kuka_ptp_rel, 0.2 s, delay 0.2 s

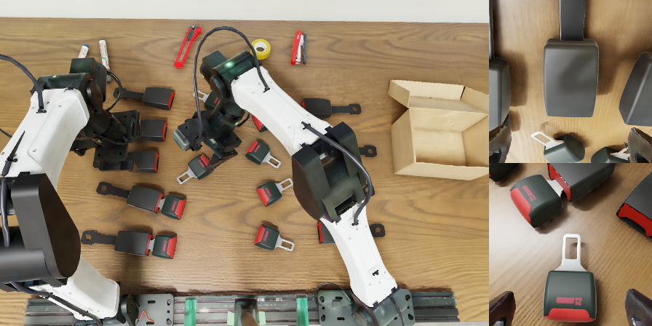R joints 34 143 126 -78 -41 -97, 325 101 76, -43 51 -75, 78 62 -2, 72. L joints 4 105 78 -63 13 -83, 333 243 84, -1 -21 -98, 100 -3 0, 80. Camera 60 28 788, 33 -4 -94, -2 -100 3

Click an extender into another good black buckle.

R: PTP_REL {A1 -0.04, A2 0.21, A3 -2.73, A4 2.27, A5 0.03, A6 -0.18}
R: GRIP(84.1)
L: PTP_REL {A1 0.36, A2 0.28, A3 -2.75, A4 2.97, A5 -0.01, A6 0.36}
L: GRIP(80.0)
